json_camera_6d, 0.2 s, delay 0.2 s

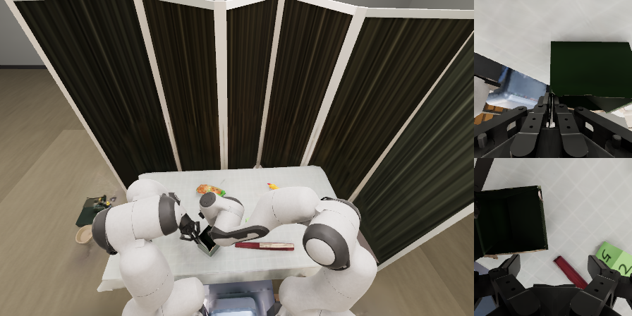R -76 368 1035, 12 63 77, 67 -62 40, 85. L -204 429 1045, 58 81 10, 62 -52 59, 4. Camera 1150, 3 -70 -72
{"right": {"position": [-0.076, 0.368, 1.035], "rotation": [-0.730, -0.470, 0.497, 0.673, -0.619, 0.404], "gripper": 0.085}, "left": {"position": [-0.204, 0.429, 1.045], "rotation": [-0.527, 0.275, 0.804, 0.625, -0.516, 0.586], "gripper": 0.004}}

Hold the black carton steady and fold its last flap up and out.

{"right": {"position": [-0.098, 0.352, 1.036], "rotation": [-0.784, -0.458, 0.419, 0.620, -0.613, 0.490], "gripper": 0.085}, "left": {"position": [-0.201, 0.433, 1.050], "rotation": [-0.521, 0.285, 0.805, 0.618, -0.524, 0.586], "gripper": 0.000}}
